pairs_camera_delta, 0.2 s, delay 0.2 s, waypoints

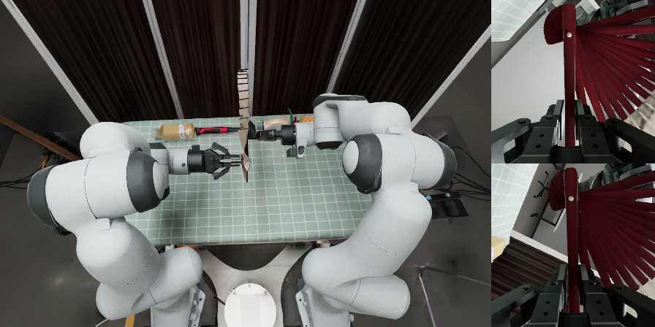R 22 -100 1070, -100 3 0, 0 -5 -100, 10. L -32 -10 995, 100 -3 1, -2 -97 -22, 11. Camera 1116, 0 -50 -86

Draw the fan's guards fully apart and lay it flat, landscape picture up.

R: position x=-6 y=+5 z=+18 rotation rx=-11.6 ry=-1.1 rz=-1.0 grip=-10 | L: position x=-3 y=+16 z=+4 rotation rx=+10.1 ry=-1.5 rz=-0.3 grip=-11
